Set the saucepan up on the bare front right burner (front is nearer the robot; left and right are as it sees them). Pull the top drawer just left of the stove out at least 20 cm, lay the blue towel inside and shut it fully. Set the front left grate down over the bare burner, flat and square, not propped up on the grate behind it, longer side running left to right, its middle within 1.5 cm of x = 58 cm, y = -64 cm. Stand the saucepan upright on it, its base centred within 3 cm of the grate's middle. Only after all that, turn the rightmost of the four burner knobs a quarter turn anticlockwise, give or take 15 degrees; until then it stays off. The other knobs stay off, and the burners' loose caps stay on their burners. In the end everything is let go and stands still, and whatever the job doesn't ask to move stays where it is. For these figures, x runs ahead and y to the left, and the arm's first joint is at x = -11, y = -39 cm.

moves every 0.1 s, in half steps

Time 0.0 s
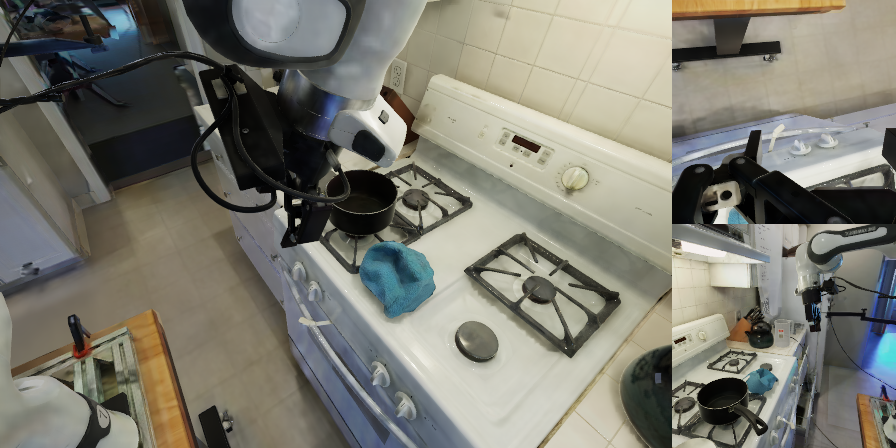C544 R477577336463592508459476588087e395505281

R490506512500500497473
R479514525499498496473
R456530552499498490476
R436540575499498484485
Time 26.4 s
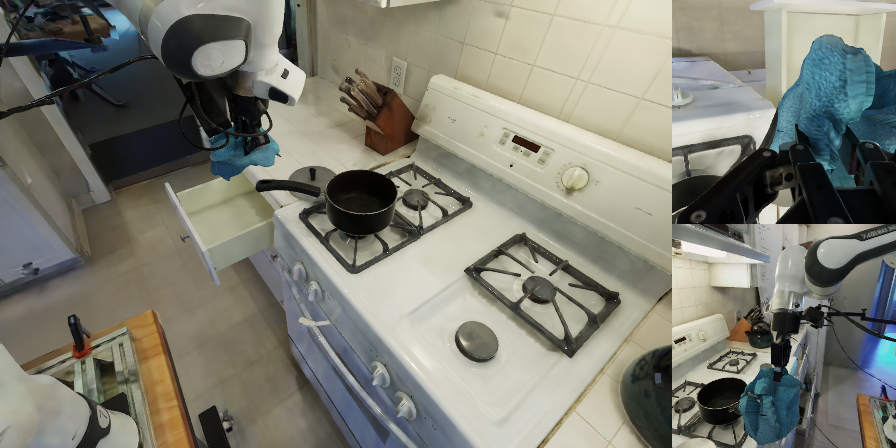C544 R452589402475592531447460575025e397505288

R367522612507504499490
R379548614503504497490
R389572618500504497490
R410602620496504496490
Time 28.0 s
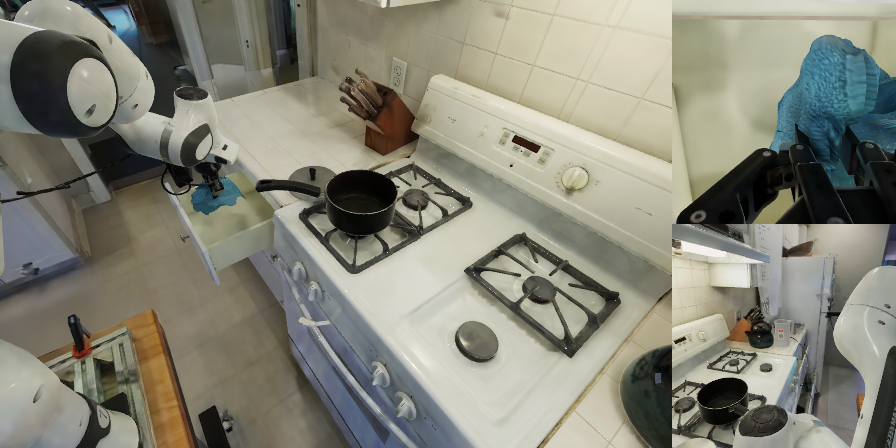C544 R406662452485597518445476580025e411531344

R508632526507502502490
R514610515511500503490
R518596508513498505490
R521590499514498506490
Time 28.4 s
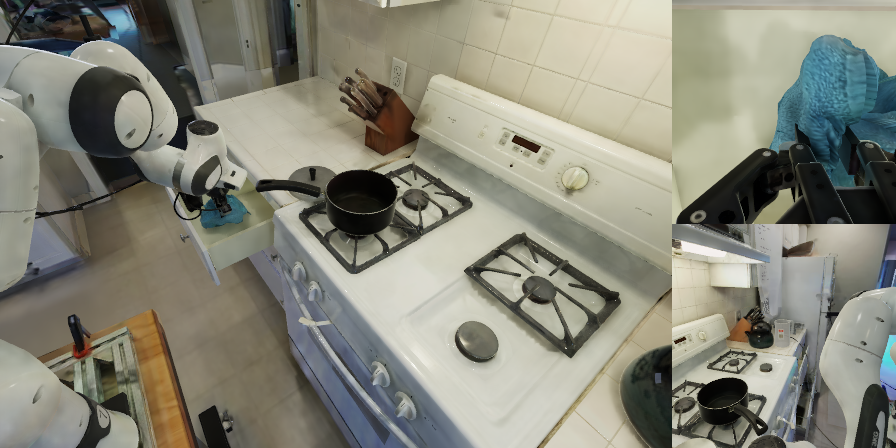C544 R408680451484597521446474580025e415541351

R520588492514500509490
R514578492514500509490
R509568492513500507490
R503542497511500506490
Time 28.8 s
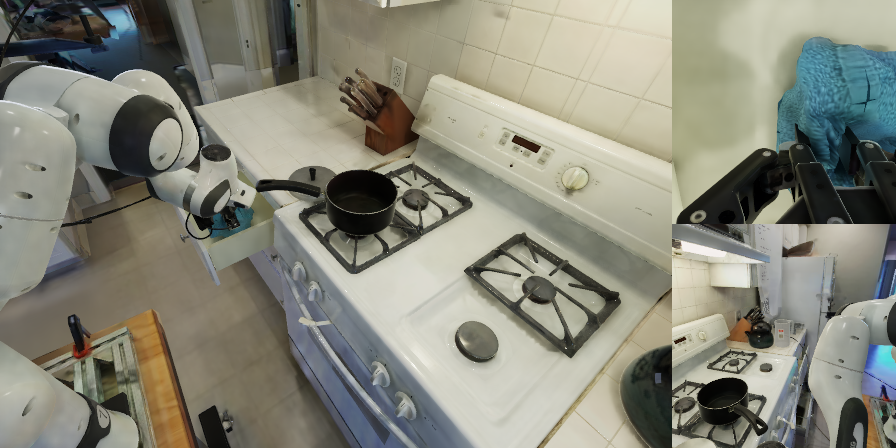C544 R411691450482595525446469578025e420548354

R496522501507500504490
R493514498
R492514497
R492514497
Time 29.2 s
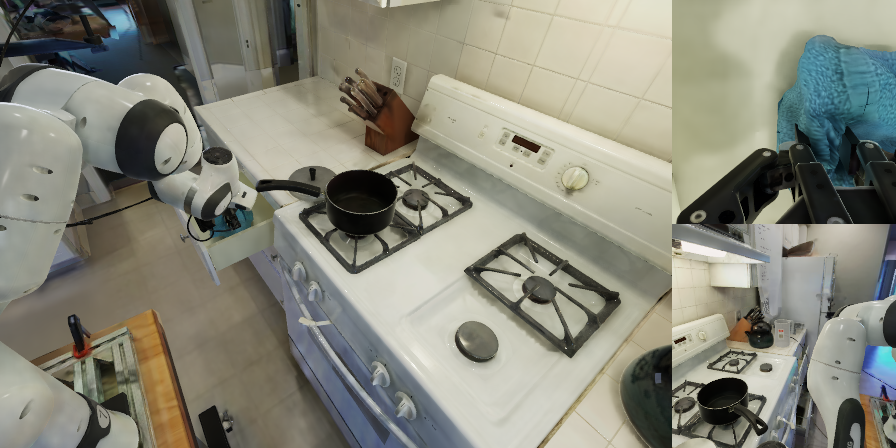C544 R411691450482595526446468578025e422549354

R492514497
R494514497
R494512497
R496512496
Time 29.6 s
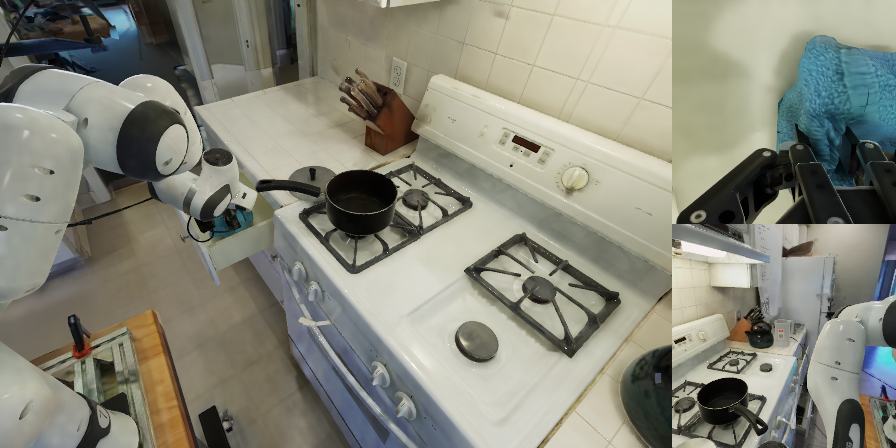C544 R411692450481594527447467578025e422550354

R496512496
R496510496501500501535
R496508496501500501535
R496508496501500501535
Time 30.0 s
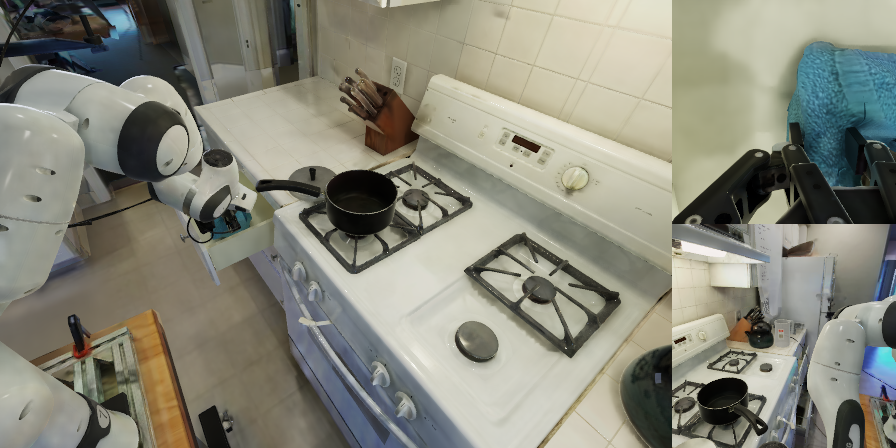C544 R411693449481595526447467578038e422550354

R497500500501500501526
R500492503501500501518
R501486504503500500509
R503474506500500500500
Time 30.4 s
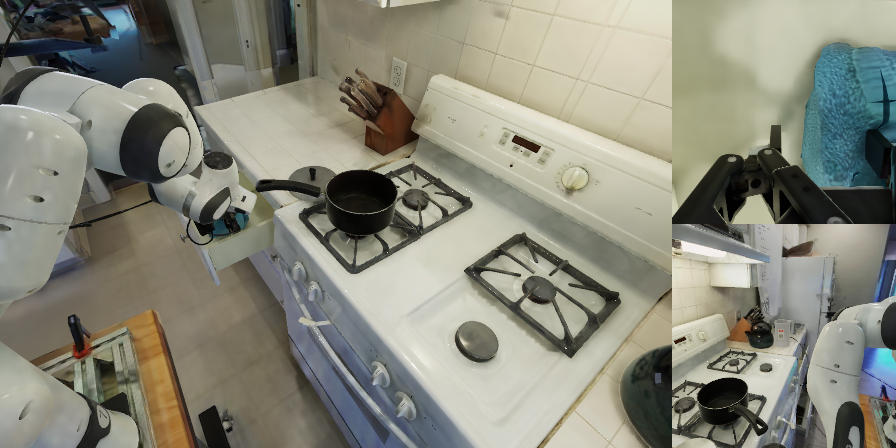C544 R410694449480595526447467578060e422550354

R504464504497500497500
R506428500490500493500
R507394496483500488500
R500354492475502479500
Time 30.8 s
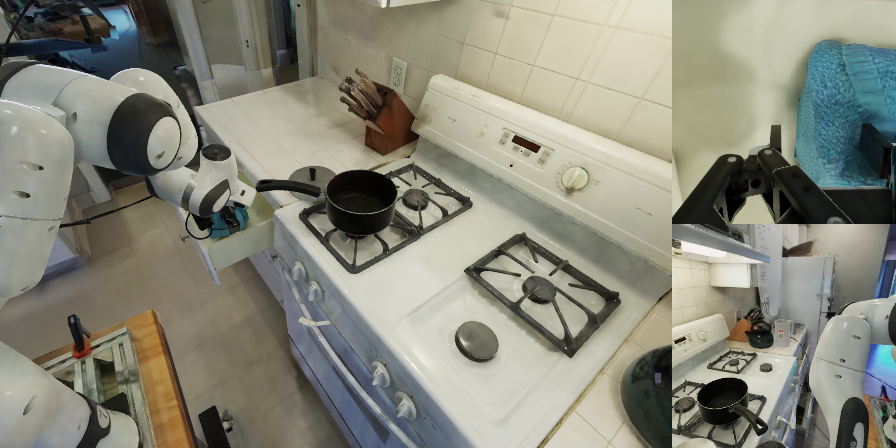C544 R411688449483596522445472579060e418546353

R490324487471502472500
R476328484473504465500
R467342479476506460500
R471382478483506464500
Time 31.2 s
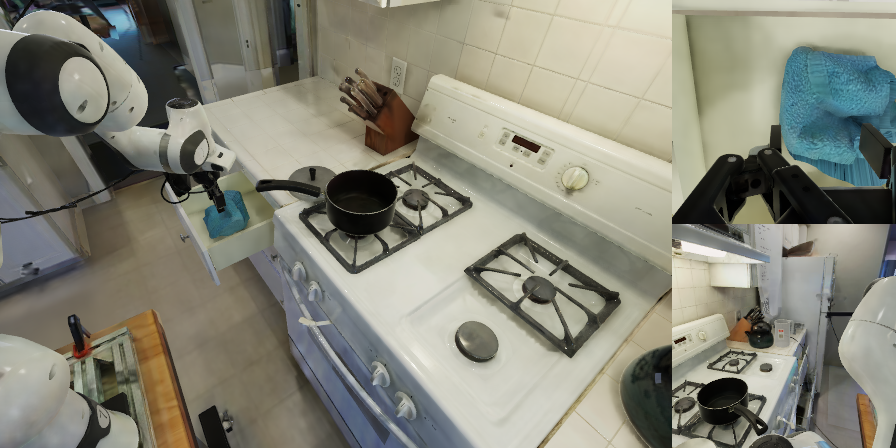C544 R405666448497599510442491581060e404533347

R481416480487506471500
R500452483492506480500
R516472488495506486500
R521482491497506491500
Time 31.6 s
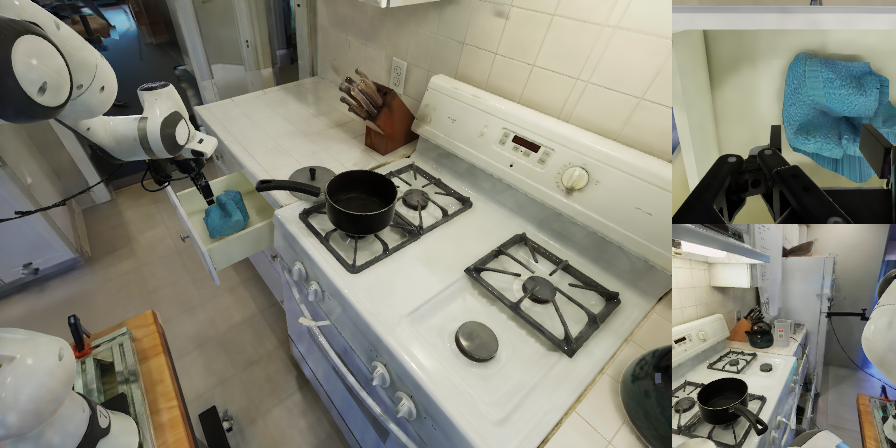C544 R402660447506600506442498581060e397529344

R519482493497504494500
R513482493497504494500
R510482493497504494500
R507482496
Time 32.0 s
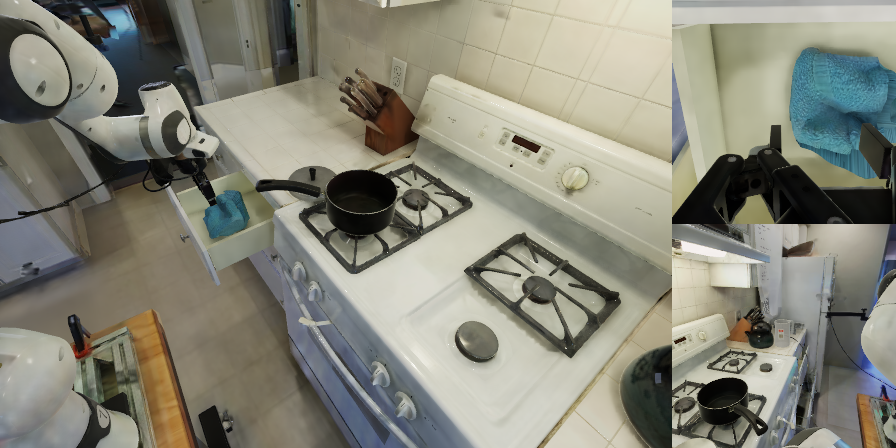C544 R404660446508600505443500582060e397529344

R503482497
R501488499
R500494500
hold
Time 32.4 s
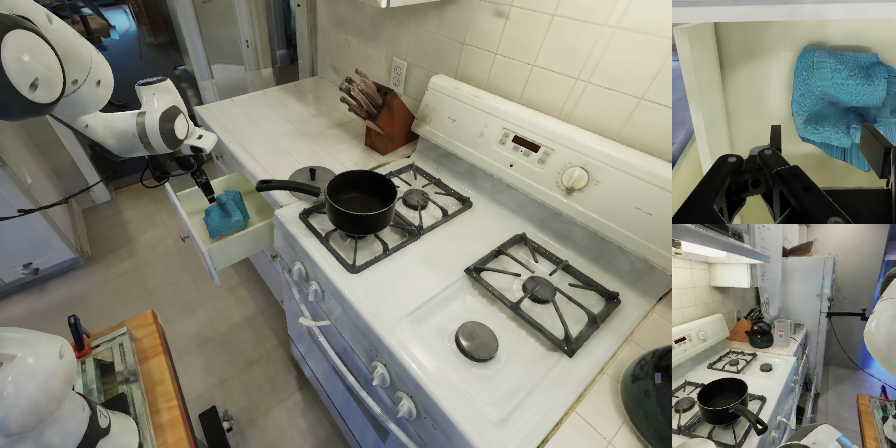C544 R404658446509599505444501583060e397528343

hold
R500504500
R500504500
R500504500
R500504500
R500504500
R500504500
R500504500
R500504500
R500504500
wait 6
R485500495503498497500
R469502488506498495500
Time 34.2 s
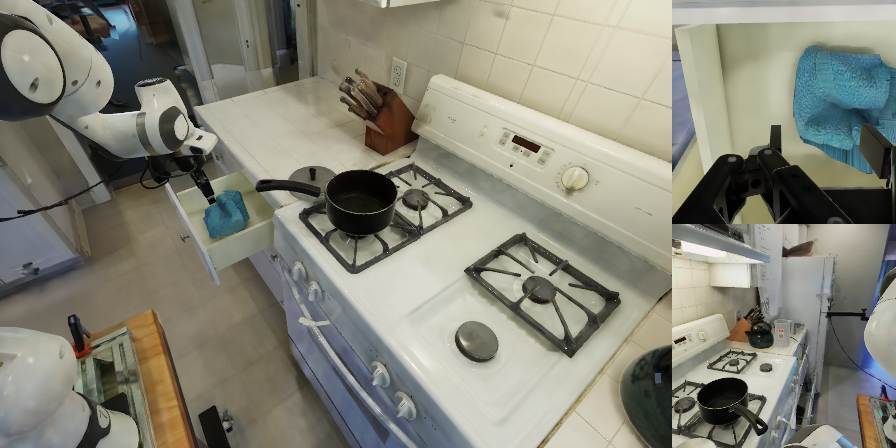C544 R404658446509599505443501582060e396528343

R434502471510500488500
R405502455515500483500
R375506434519500477500
R358510419523500472500
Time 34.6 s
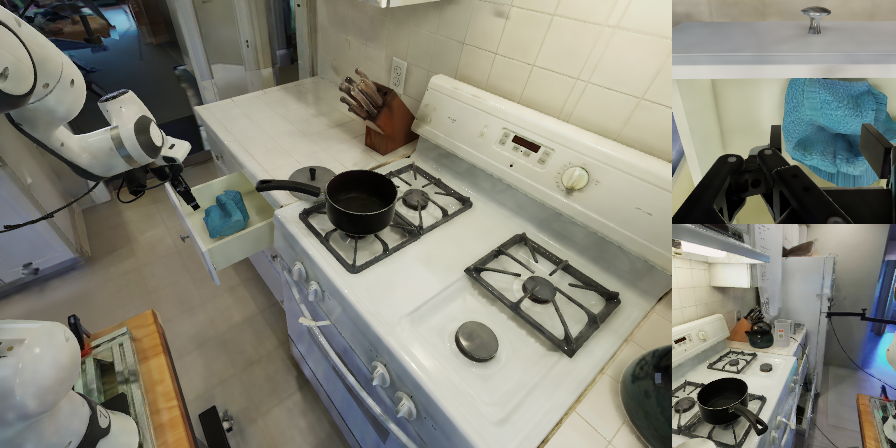C544 R390662441520597511443503582060e387527341

R378552426525502474500
R404592436522502477500
R452628460519502482500
R486652485516502485500
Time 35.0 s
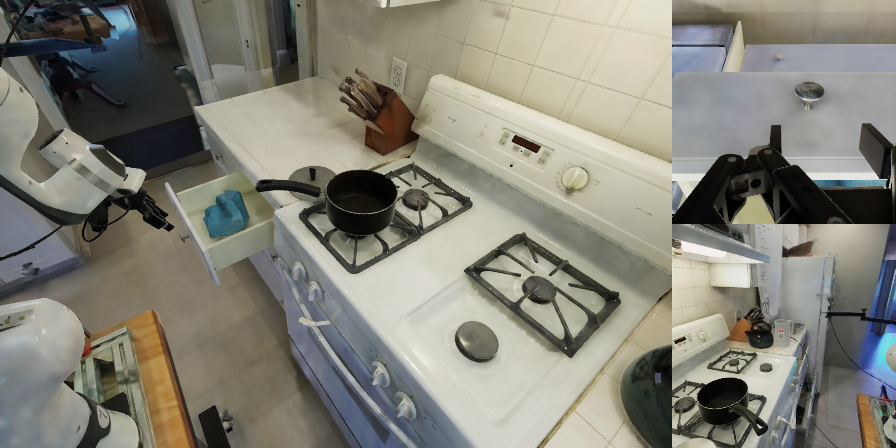C544 R374674431533592521443502582060e372530340

R512642510513502488500
R525622526512500489500
R533580546512500492500
R537548556510498493500
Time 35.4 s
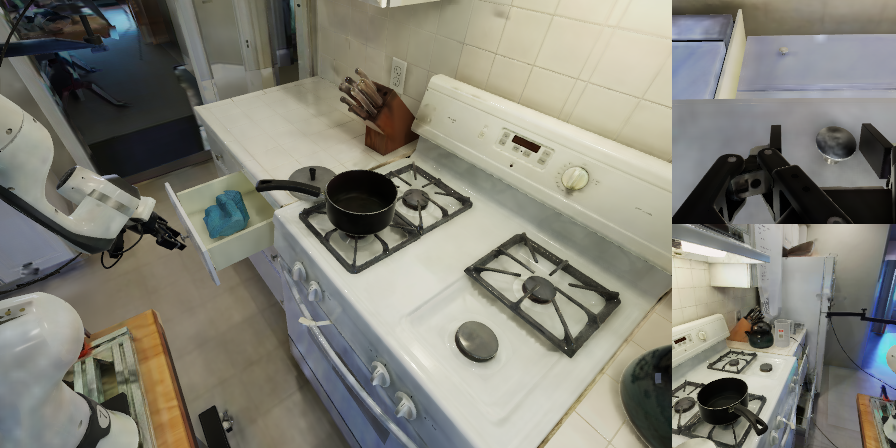C544 R379691431539589524444503583060e363542347

R542522559509498495500
R544508558509498497500
R556504562509498497500
R576502572507498496500
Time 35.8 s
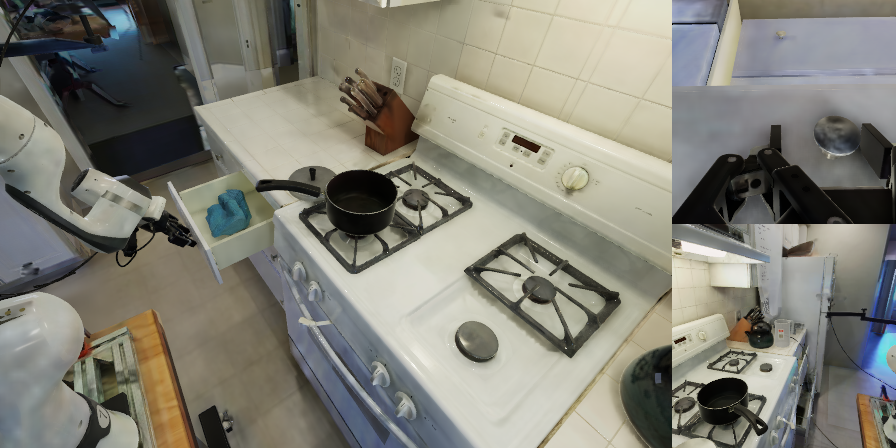C544 R385693437542587526444502583060e362547350

R601502589507498496500
R620502601507498496500
R631502610509498495500
R637502613507496493500
